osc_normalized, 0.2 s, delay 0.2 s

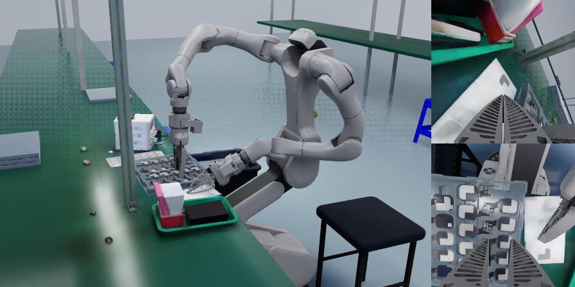R 502 -57 68, 4 1 -100, -12 99 1, 39. L 494 54 14, 86 -13 -49, 39 -46 80, 0. Camera 958 1625 811, -32 -88 -34, -94 34 0

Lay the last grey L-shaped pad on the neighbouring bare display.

[0.066, 0.150, -0.015, 0.009, -0.007, 0.008, 0.35, 0.000, 0.000, 0.000, 0.000, 0.000, 0.000, 1.00]
